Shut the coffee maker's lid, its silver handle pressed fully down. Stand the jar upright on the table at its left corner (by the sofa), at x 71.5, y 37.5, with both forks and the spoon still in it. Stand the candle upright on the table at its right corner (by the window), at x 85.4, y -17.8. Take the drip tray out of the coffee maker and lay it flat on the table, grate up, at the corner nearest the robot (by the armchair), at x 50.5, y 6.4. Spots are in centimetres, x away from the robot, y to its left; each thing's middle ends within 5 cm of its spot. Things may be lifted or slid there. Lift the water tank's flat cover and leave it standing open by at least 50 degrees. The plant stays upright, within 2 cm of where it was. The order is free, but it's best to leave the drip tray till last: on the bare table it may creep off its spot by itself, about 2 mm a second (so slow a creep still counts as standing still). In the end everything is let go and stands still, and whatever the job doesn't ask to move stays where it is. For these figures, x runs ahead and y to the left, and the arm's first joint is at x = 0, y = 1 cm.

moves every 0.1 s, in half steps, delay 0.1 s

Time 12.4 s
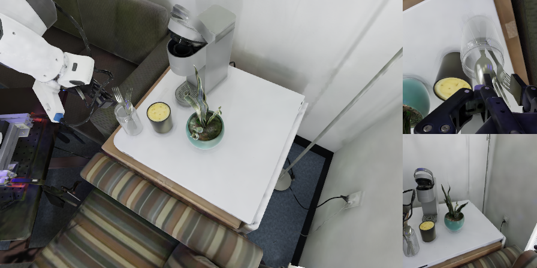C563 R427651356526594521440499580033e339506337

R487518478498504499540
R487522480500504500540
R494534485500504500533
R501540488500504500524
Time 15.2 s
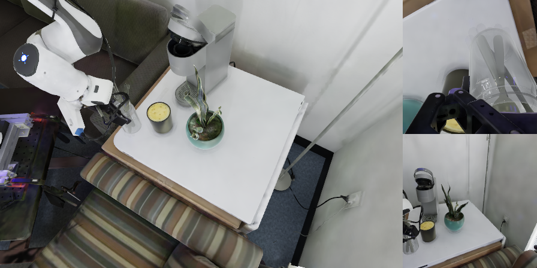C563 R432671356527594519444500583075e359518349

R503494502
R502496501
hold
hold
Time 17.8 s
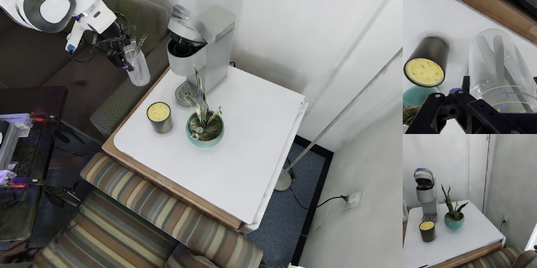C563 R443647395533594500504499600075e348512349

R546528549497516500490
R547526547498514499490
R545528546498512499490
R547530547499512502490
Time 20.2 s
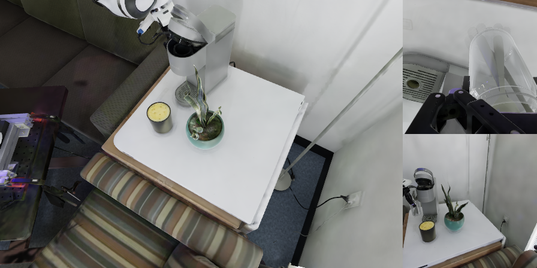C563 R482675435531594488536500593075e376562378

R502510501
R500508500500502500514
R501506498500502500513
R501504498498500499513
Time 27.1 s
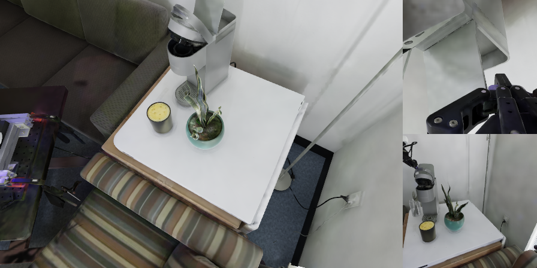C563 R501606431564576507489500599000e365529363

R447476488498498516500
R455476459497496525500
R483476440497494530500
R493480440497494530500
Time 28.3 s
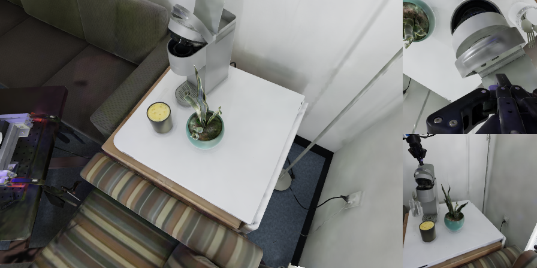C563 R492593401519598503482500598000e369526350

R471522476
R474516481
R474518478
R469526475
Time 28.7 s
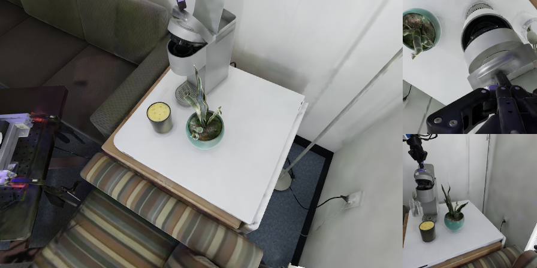C563 R488597395516599503481500598000e365522347

R467536471
R467540471
R470546473
R473548475
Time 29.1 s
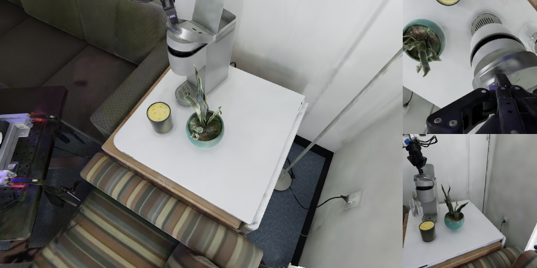C563 R482604389516599503481500598000e361518344

R479542482
R482536487
R486534492
R486540492
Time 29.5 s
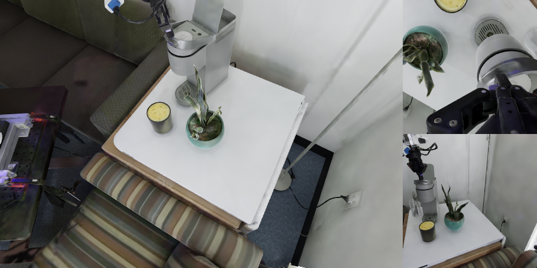C563 R479611385517598504481499598000e359516342

R491532496
R492530497
R493528500
R493528500
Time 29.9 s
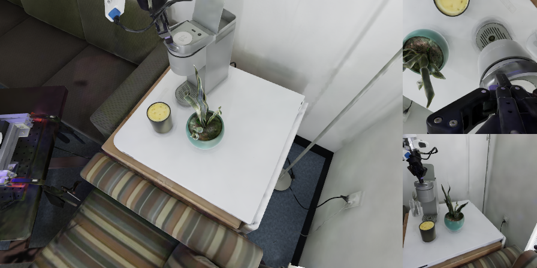C563 R478616384517599504481500598000e359516342

R494518501
R496514502
R496512502
R494518501
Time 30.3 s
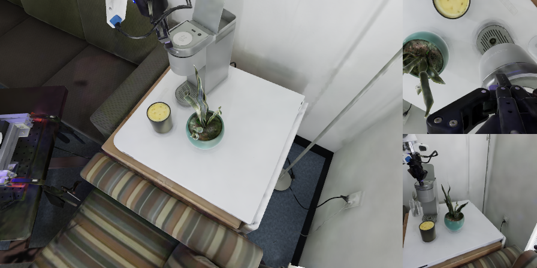C563 R477619384516599504481500598000e360516343

R497514500
R497508500
R497508500
R497508500
R497508500
R497508500
R497508500
R497508500
R497508500
R497508500
R497508500
R497508500
R497508500
R497508500
R479494495501498498540
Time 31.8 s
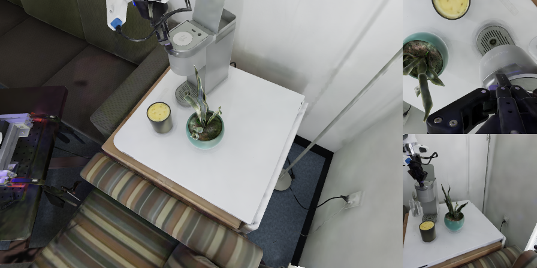C563 R477620384516599504481500598000e359516342

R460482487500496497540
R452504474502494491540
R461534469504490488540
R471566466505490486540
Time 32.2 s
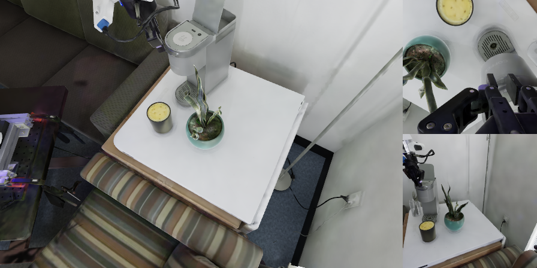C563 R470620380520598505477500597024e353512340

R477562471505492486540
R473550475505494486540
R469550475504496488540
R469554472504498488533
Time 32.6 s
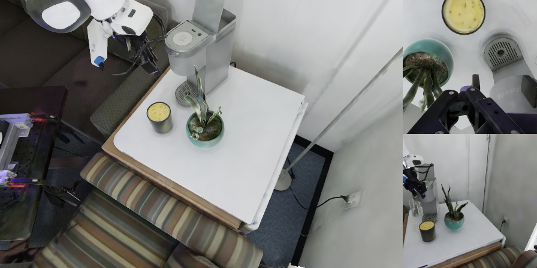C563 R466633374529595509473500596059e352512338

R471554476504500488524
R469556477504502488516
R471556479504506488507
R469554477504510488500
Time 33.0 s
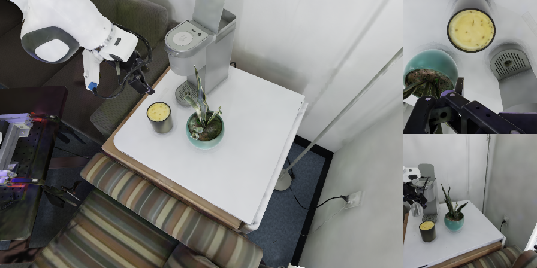C563 R460645368538592511474499597088e355513339

R468554479501512488500
R468554483500516490500
R471548486502518491500
R480532490502514494500
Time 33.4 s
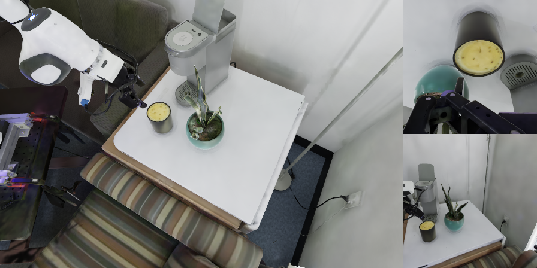C563 R453656364545589508484500599088e359517344

R484524488501514496500
R486520492500514497500
R482524497498512496500
R485520496500510497500
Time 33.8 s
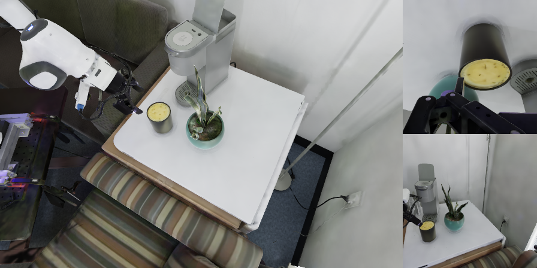C563 R450662362549587503495499600088e361520350

R490514493500508497500
R495504496
R492506497498504499500
R490510497500506500500
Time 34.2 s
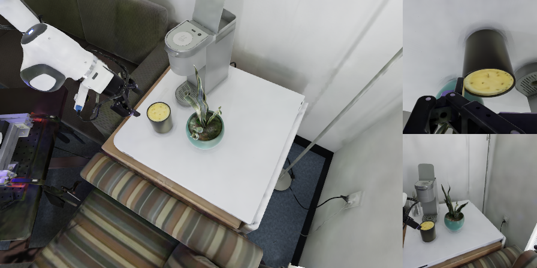C563 R448665361550586501500500600088e362522354

R488514496500508500500
R491514496500508497500
R494508498
R496502499
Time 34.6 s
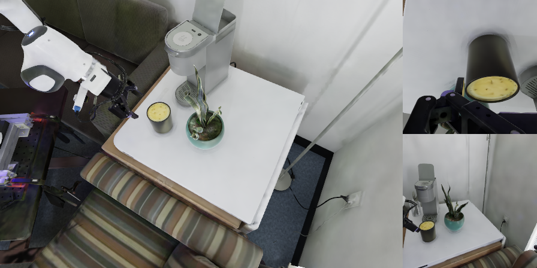C563 R447667361551586498505500600088e363524357

hold
R498498496
R494500501
R496500502
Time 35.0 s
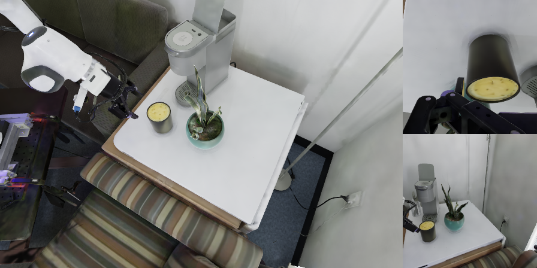C563 R447667360552586498505500600088e363525358

hold
hold
hold
hold
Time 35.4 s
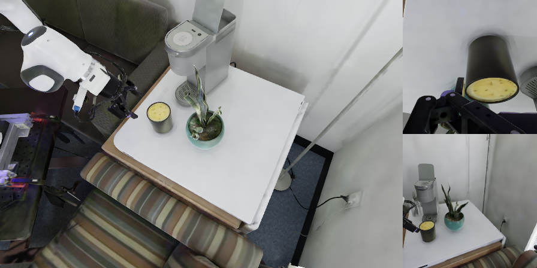C563 R446667361551586498505500600088e364525358

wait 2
R510522500
R521542498
R534560498
R537560497
R533550502
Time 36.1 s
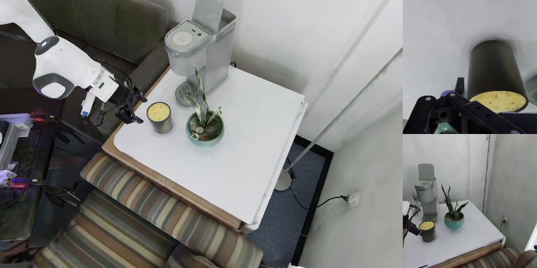C563 R450676360551586497505500600088e370531359

R533542502
R532532501
R530526500
R519514502
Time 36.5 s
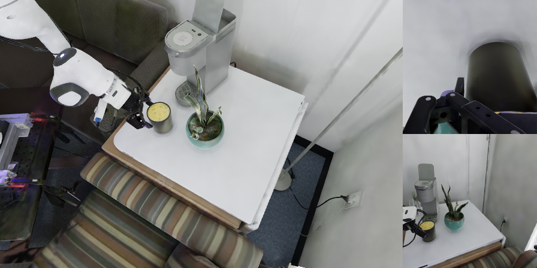C563 R457684360551586497505500600088e376539360

R509508502
R503506502
R504506501500500500460
R504504501500500500460
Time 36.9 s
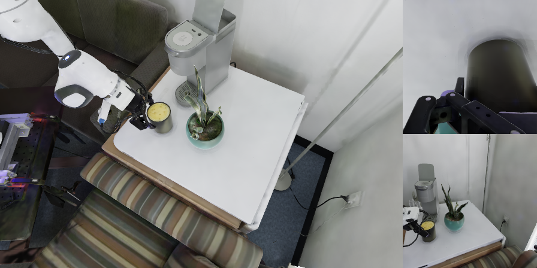C563 R458685360551586497505500600086e378541359

R503502500500500500460
R503502500500500500460
R503494500500500500460
R503486500500500500460
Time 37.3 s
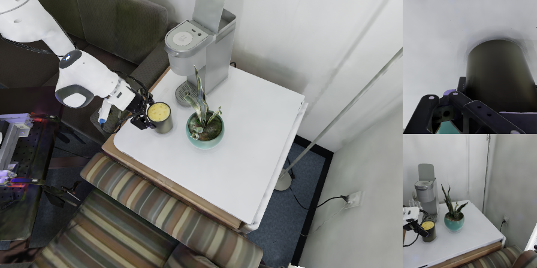C563 R459685360551586497505500600083e378541359

R503472500
R503456500
R502466501
R500486500
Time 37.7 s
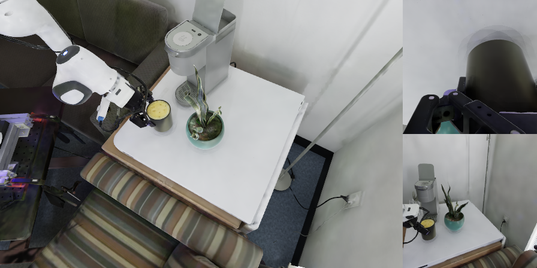C563 R459680360551586498505500600083e376538359

hold
R506496499
R509492502
R506492502
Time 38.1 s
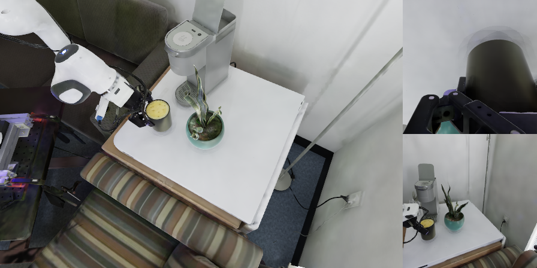C563 R458680360550586497505500600083e375537359

R502496501
hold
hold
hold
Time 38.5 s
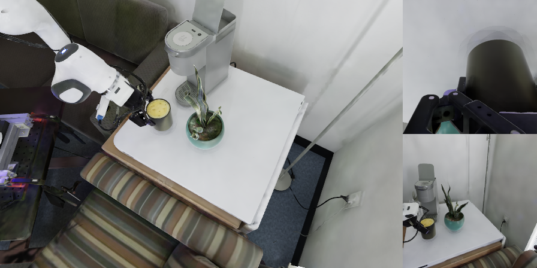C563 R459679360551586497505500600083e375537358

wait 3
R508496476500498500490
R516494455500496500490
R523492435502494501490
R523492435502492501490
R522494444502492501490
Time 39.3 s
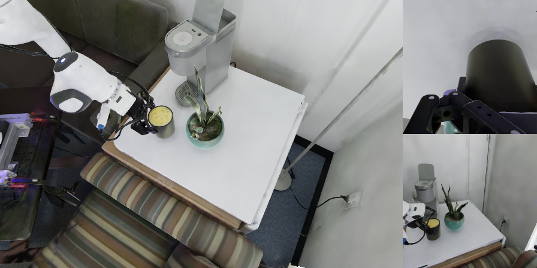C563 R462678349551586499502500600083e378536350

R525494446500492500490
R527496447500492500490
R527496443502494501490
R527496443502494501490
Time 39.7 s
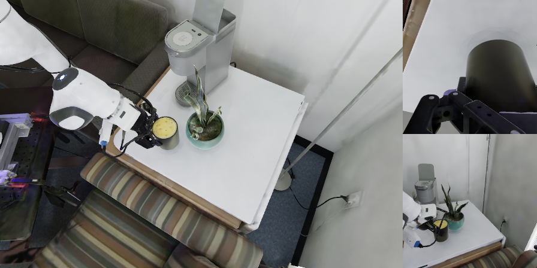C563 R467677337551586501497500600083e381535337

R530496443502494501490
R532498447502494501490
R534502448502494501490
R537502447
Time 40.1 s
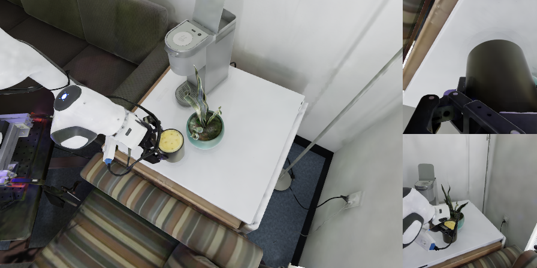C563 R473675324551586503494500600083e382535323

R537502447500496500490
R541502451
R543504452503496500490
R547506453
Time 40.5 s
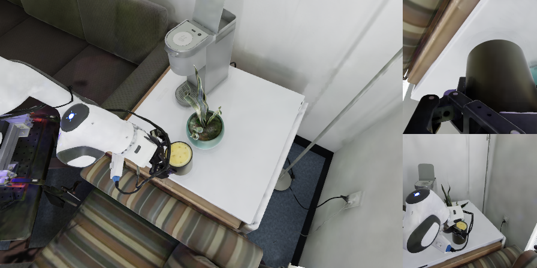C563 R481675313551586504492500600083e383539311

R550508453
R556508462
R559506471500498500490
R561506471
